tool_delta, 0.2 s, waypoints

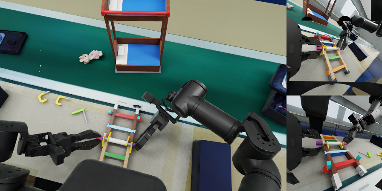R -25 843 130, -63 46 -62, 10 84 52, 37. L -198 838 159, 79 55 28, -15 61 -78, 22. Camera 881, 0 92 39, 100 0 0

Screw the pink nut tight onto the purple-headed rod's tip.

R496493498486501493501 L501503500500500500478
